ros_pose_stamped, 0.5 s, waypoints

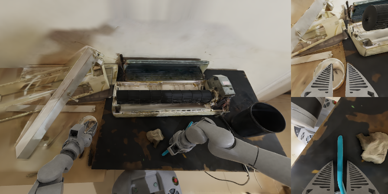R 370 -206 21, -3 9 -100, 93 37 1, 39. L 597 250 77, 73 -18 -66, -34 -93 -12, 41. Base. Camera 325 9 798, 47 -14 -87, -22 -97 4
right_pose: {position: {x: 0.3703, y: -0.2059, z: 0.0215}, orientation: {x: -0.563, y: -0.825, z: -0.030, w: 0.038}}
right_gripper: {position: 0.0386}
left_pose: {position: {x: 0.5967, y: 0.2503, z: 0.0771}, orientation: {x: 0.894, y: -0.182, z: 0.409, w: 0.016}}
left_gripper: {position: 0.0408}
base: {forward: 0.0000, left: 0.0000, turn_left: 0.000}

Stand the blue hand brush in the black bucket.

right_pose: {position: {x: 0.3718, y: -0.2058, z: 0.0203}, orientation: {x: -0.563, y: -0.825, z: -0.029, w: 0.038}}
right_gripper: {position: 0.0000}
left_pose: {position: {x: 0.5967, y: 0.2504, z: 0.0770}, orientation: {x: 0.894, y: -0.182, z: 0.409, w: 0.016}}
left_gripper: {position: 0.0424}
base: {forward: -0.0003, left: -0.0001, turn_left: 0.000}
